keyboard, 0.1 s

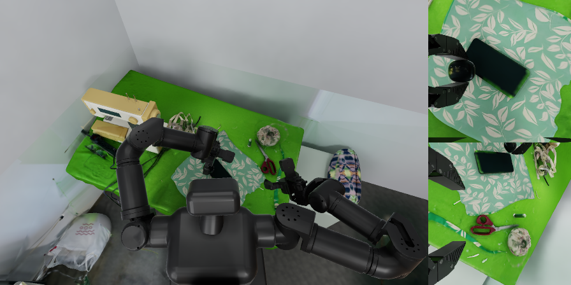R 262 1132 446, -21 82 53, 93 1 36, 99. L -58 1200 529, -8 100 3, -36 0 -93, 46. Camera 1275, -2 87 49, 100 2 0

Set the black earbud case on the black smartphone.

L> d12 f4 s3 x11
